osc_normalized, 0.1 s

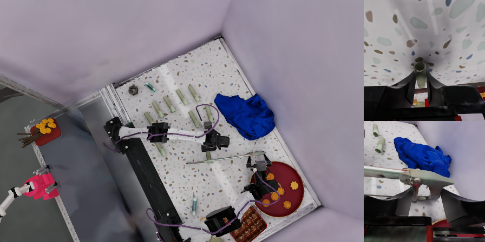R 577 -198 97, 47 87 -14, 87 -43 27, 70. L 380 -37 18, 2 -1 -100, 91 -42 2, 25. Camera 219 -13 1434, 9 13 -99, 84 -54 0

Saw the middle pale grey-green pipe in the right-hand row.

[-0.068, 0.019, 0.006, -0.006, 0.001, -0.009, 0.32, 0.000, 0.000, 0.000, 0.000, 0.000, 0.000, 1.00]
